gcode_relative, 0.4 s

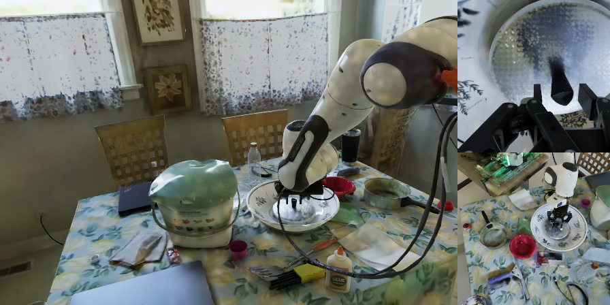R 618 -262 61, 19 -28 -94, 82 58 0, 44. Camera 160 554 629, 64 -68 -37, -75 -66 -7

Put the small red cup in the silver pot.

G91 G1 X-8.8 Y-6.6 Z38.0 A0.1 B-0.2 C-1.0 S81.1
